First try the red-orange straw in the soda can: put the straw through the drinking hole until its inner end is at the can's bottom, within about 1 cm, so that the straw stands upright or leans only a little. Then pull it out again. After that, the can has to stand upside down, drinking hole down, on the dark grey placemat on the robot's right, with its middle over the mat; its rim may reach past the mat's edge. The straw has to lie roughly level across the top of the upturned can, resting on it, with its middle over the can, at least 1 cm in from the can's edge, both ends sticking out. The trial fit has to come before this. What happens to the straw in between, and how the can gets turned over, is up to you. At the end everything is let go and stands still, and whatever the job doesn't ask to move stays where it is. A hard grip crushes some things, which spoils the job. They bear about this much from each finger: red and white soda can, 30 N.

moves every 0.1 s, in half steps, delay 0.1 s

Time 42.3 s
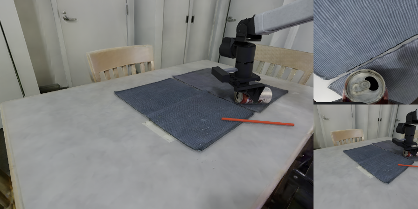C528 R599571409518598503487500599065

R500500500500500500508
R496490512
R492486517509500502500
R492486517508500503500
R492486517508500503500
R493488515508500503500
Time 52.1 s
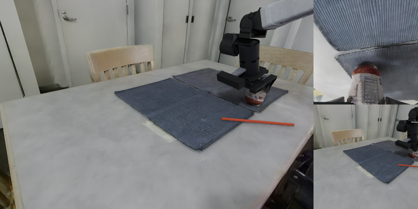C528 R601560409535592519453500588074

R432464460484500528500
R439438458484502531500
R450420456484502531500
R482406448484506533500
R505388441483510538500
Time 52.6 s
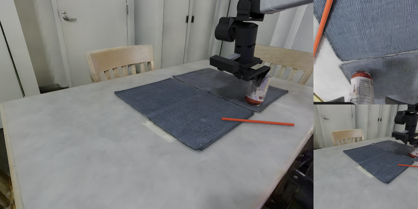C528 R589551404519597512452498588074

R533380425485518549500
R555380419486524557500
R579406402482530559500
R587434391477532558500
R581490393476534557495
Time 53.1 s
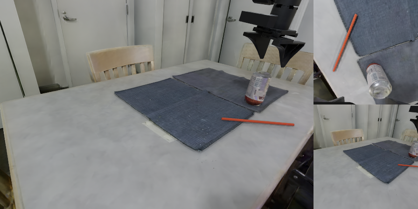C528 R601530390489599506469491595074

R570528400477534558495
R552576424481532556491
R535602451490530555491
R515620484499526550495
R505626504507522543491
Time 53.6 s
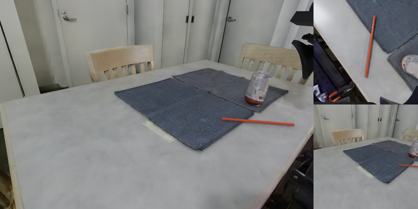C528 R618546370460592494497506600058

R494604524513516535491
R491584534518512529491
R491548538517506521491
R492526529513504513491
R494508521509500507492
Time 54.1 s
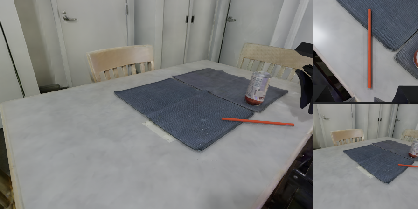C528 R618562371448585501506502600034

R494504511505500506495
R496504502501500506495
R498506499501500506505
R500506497500500503495
R501506496
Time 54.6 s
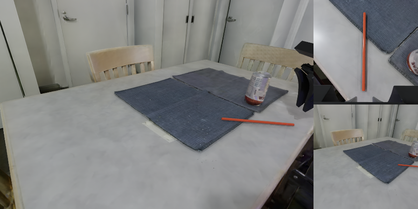C528 R617562373446584504506499600023

R501504496
hold
hold
R474508500
R448512502
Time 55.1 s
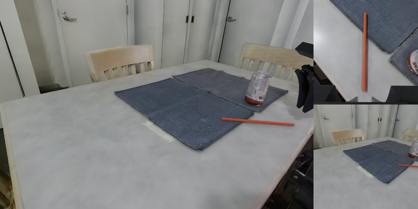C528 R617562373445584504506499600025

R411520504
R383524508499502502500
R379526512500508500500
R386528520500512500500
R416530523501514498500
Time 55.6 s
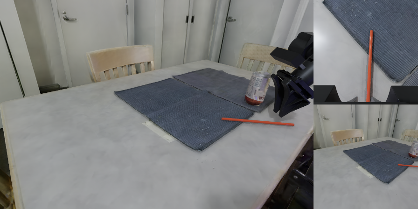C528 R595567371444583499500501600025

R440534525502514497500
R470530525505514496500
R489526524505512496500
R499520517505510496500
R501518511504506495500
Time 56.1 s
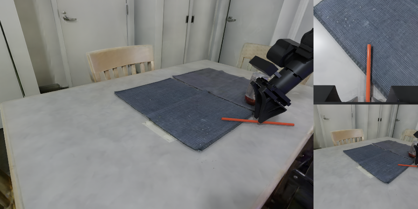C528 R587574373443582501504501600025

R502512507504506495500
R502506507501504496500
R504504505501504496500
R504502505
R501502506
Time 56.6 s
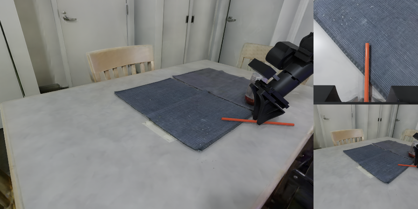C528 R587575373444583502505501600025

R501500506
R501500506
R501498506
R501498506
R499498504
R499496504
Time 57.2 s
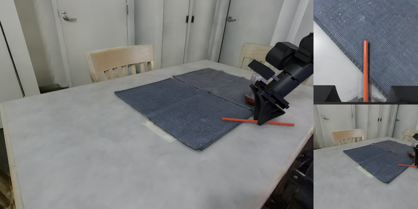C528 R588576374445584503507501600025

R496496505
R496496505
R498498503
R499502502
R500504500500500500475
R500504500500500500475
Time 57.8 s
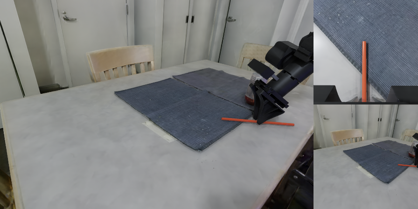C528 R588575374445584503507500600013

R500502500500500500487
R500502500500500500495
R500502497500500500495
R500502497500500500495
hold
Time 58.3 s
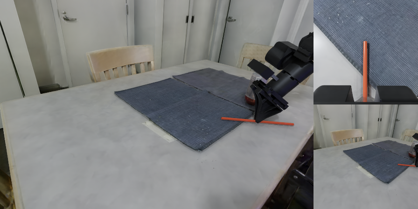C528 R588575375445584504507500600005

hold
R501502496
R501502496
R501502496
R501502496
R501502496
R501502496
R502502497
R501502496
R502502497
R502502497
R502502497
R499498502502500501495
R497494508503500502495
R496484512506500502495
R495474514508500503495
R496456512508500503495
R497438508508500503495
R499412507506500502495
R503394510508502503495
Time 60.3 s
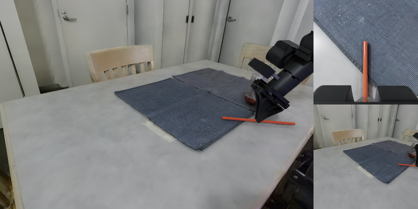C528 R588572373446584503507501600005

R510372523506508502495
R520364526503514502495
R535352540500524500495
R553346549498532499495
R568358563496542499495
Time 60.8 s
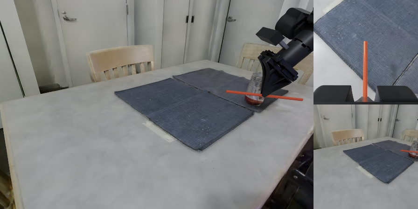C528 R590549382445583511516497599005

R577374567496548499495
R583422569491552498495
R583468572486554499495
R569510558483546499495
R554526545486538499495
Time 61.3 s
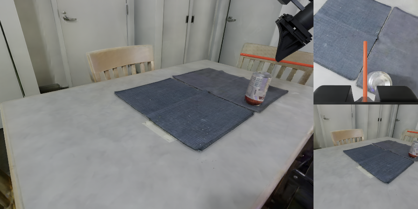C528 R605533399451583528546498589005

R529512525493524499495
R514492518502514501495
R505480516506506502495
R502480517506504502495
R502480517507502501495
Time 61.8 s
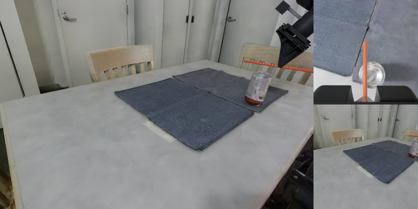C528 R608537400454585527554503584005

R504480518509502502495
R505484514507502501495
R504490508
R504492505
R500494503
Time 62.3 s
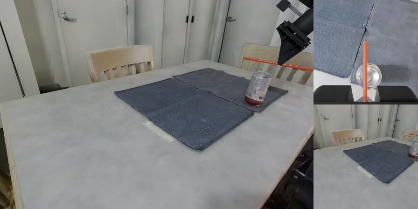C528 R609535402454584529555501584005

R500496503
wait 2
R487504510
R474510520
R461520533
R454534540
R459544529
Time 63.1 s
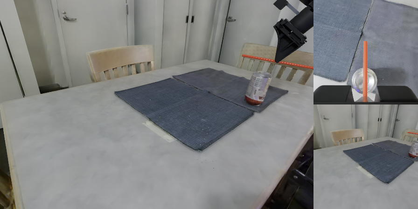C528 R606535407454583532556499583005

R470546519
R485538509
R491534505
R494534498
R496538492493498499495
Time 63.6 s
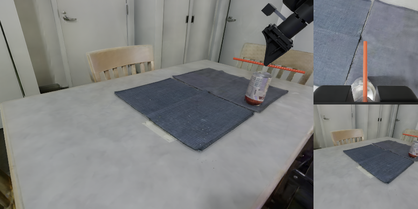C528 R602539411454582534556497583005

R497538488491498498495
R494534488491498498495
R494532488491498498495
R495534486490498500495
R497534485490498500495
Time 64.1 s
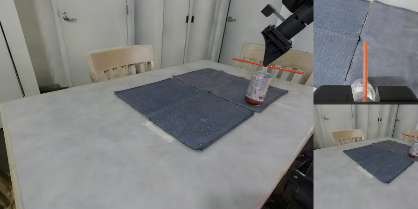C528 R602539411454582534556497583005

R495534486490498500495
R495530486491498498495
R497518490493498499495
R496504495
R495496496
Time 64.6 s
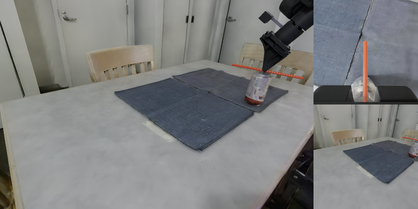C528 R603544410455584530556500583005

R495496496
R497496498
R498496499
R500496500
R500494500
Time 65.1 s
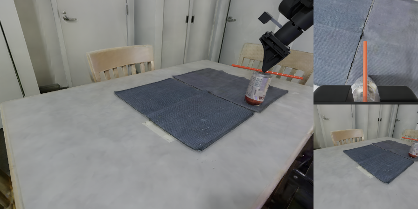C528 R602544409455584529556501583005

R499494502
R499494504
R499494504
R499494504
R500498503
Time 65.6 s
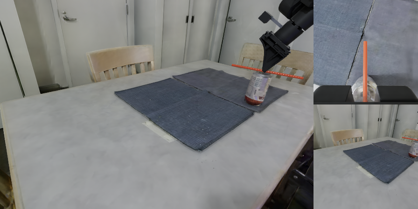C528 R602544409454584529555501583005

hold
hold
R500498503503500500515
R500498503503500500515
R500498503503500500514
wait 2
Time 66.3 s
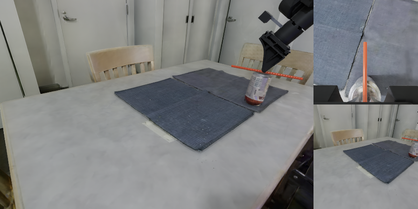C528 R602544409454584529555501583020

hold
hold
hold
R502492497
R501484496
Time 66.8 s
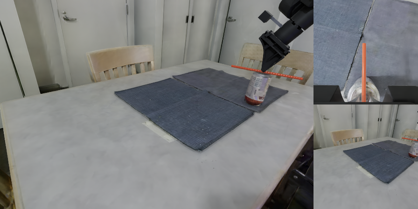C528 R602544410454584530555500583020

R505462494
R510440490
R526412480500500500540
R543398465500500500540
R554404451497500500540
R560410445497500500519
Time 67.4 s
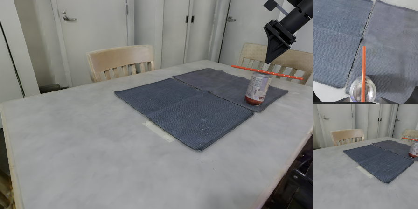C528 R606532408454583531555499583068

R540438455496498499506
R517466465
R502484474494496501500
R500490480
R499488484
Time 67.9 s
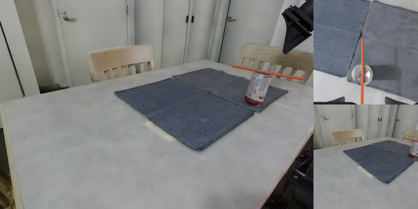C528 R611525405455584530555499583073

R500488487
R500488490
R499486494
R498486499
R499488502
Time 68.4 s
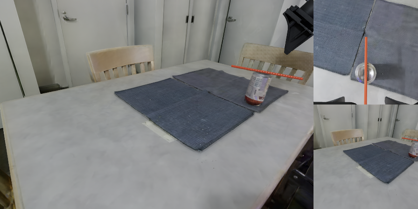C528 R611525403454584528555502584073

R500492503
hold
hold
hold
hold
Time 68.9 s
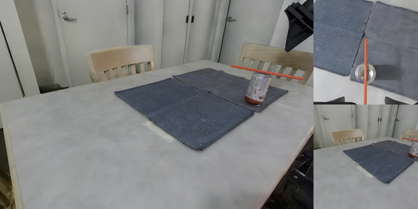C528 R611523403454584529555501584073

hold
hold
hold
hold
hold
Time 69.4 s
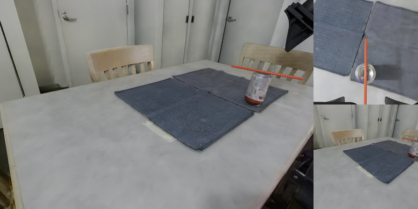C528 R611523403454584529555501584073

hold
hold
hold
hold
hold
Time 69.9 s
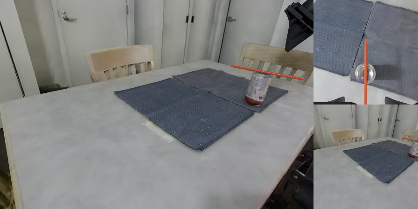C528 R611523403454584529555501584073

done
